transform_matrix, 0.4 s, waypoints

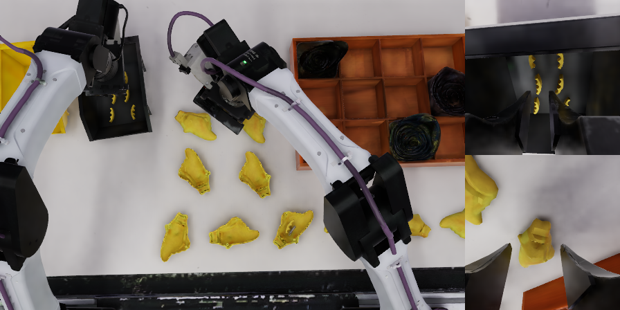R 406 -26 33, 14 17 -98, 81 -58 1, 60. L 450 231 39, 28 10 -96, 7 -99 -9, 21. Camera 155 -8 863, 19 0 -98, 0 -100 0
right matrix: 0.566 0.812 0.139 0.406 0.795 -0.583 0.170 -0.026 0.220 0.014 -0.976 0.033; gripper: 0.060
left matrix: 0.958 0.072 0.277 0.450 0.045 -0.994 0.103 0.231 0.282 -0.087 -0.955 0.039; gripper: 0.021

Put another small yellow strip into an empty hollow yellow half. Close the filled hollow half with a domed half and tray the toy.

right matrix: 0.562 0.817 0.132 0.405 0.800 -0.577 0.163 -0.028 0.210 0.014 -0.978 0.031
left matrix: 0.960 0.065 0.274 0.450 0.040 -0.995 0.094 0.233 0.279 -0.079 -0.957 0.039
